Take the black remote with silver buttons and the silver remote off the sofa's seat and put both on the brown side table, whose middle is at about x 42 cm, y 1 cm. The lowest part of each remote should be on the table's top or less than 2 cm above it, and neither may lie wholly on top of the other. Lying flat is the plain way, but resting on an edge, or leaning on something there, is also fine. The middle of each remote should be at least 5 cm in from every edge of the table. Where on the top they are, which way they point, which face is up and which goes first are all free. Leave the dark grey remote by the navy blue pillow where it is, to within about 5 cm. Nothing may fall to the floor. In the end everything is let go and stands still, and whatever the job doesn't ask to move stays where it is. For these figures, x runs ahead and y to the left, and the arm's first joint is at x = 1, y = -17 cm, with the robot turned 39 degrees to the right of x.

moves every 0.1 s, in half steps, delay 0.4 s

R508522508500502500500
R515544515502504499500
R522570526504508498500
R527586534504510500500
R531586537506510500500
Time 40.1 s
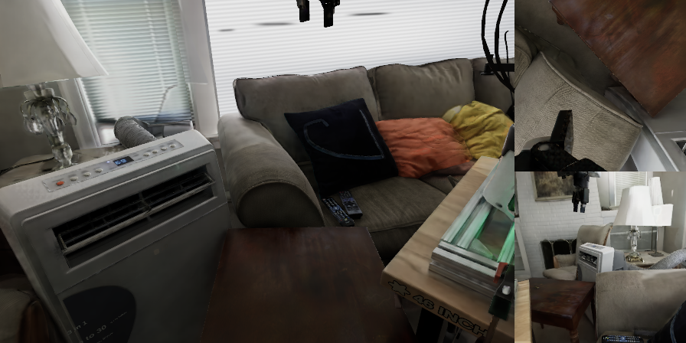C526 R536503426502598478430486430088e625416364

R533586538506512500493
R533586538508512499493
R533588538508512499495
R528564530506510500500
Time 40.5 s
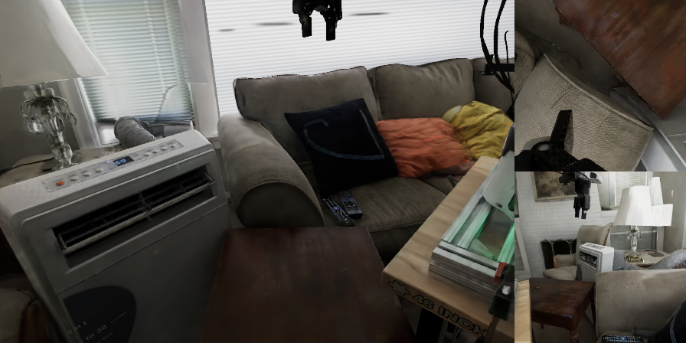C526 R538512428502598479427487433088e624416365

R528566530506512500500
R527568532508512499500
R530580535510516498500
R525564529507512497500
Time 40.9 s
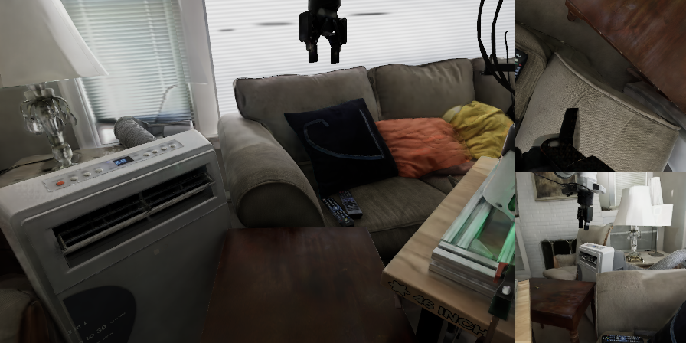C526 R543526433501598480423488438081e622416368

R525568529507514497493
R525572533507516497493
R529582538510518498495
R526564530507514497500
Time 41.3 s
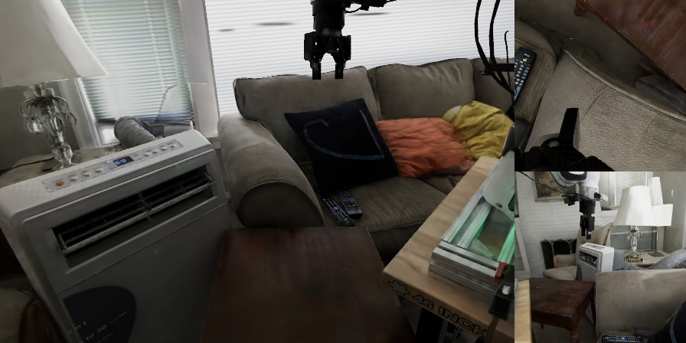C526 R546535436500598482420489441081e621416370

R526568530507516497500
R524572531507516497500
R528582536510518498500
R525566529507514497500
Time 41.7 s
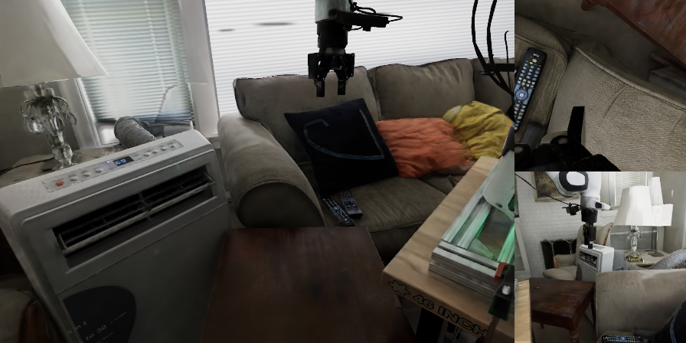C526 R550547440499599485416491447074e617416374

R525570529507516497494
R524574531507516497494
R527584534509518496500
R522566527507514497500
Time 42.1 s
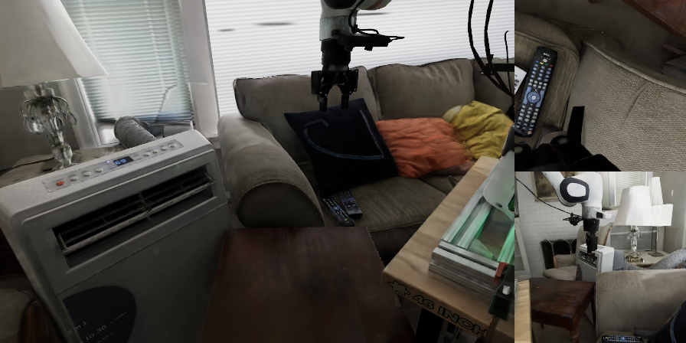C526 R552556443499599487413493452074e613418379

R522572527506516498500
R523574529507516497500
R525584533508518499500
R520568526506514498500
